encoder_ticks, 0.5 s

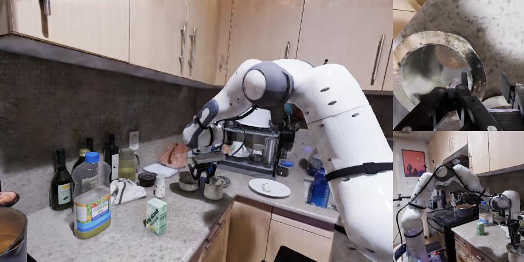R joints -2 28 -24 -107 6 132 8, 568 -276 65, -8 -10 -99, 58 80 -12, 45. Camera 96 488 470, 57 -81 -16, -81 -58 7
2025,2367,1776,829,2113,3548,2135,45

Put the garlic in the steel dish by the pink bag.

2016,2373,1784,829,2126,3561,2120,54
